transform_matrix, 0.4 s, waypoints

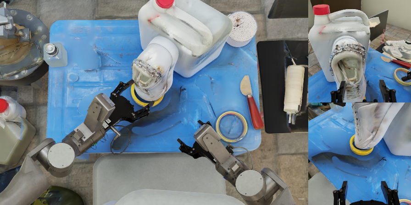R 243 -87 113, 58 49 -65, 65 -76 0, 69. L 337 50 215, 61 -73 -32, -75 -66 6, 70. Camera 124 19 1271, 18 -1 -98, -3 -100 0
right matrix: 0.491 0.646 0.585 0.243 0.419 -0.763 0.492 -0.087 0.764 0.004 -0.645 0.113; gripper: 0.069
left matrix: 0.251 -0.753 0.608 0.337 -0.207 -0.655 -0.726 0.050 0.945 0.057 -0.321 0.215; gripper: 0.070

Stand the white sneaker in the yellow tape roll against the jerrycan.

right matrix: 0.491 0.646 0.584 0.243 0.419 -0.763 0.492 -0.087 0.764 0.003 -0.645 0.113; gripper: 0.070
left matrix: 0.250 -0.751 0.611 0.331 -0.205 -0.657 -0.725 0.058 0.946 0.056 -0.318 0.220
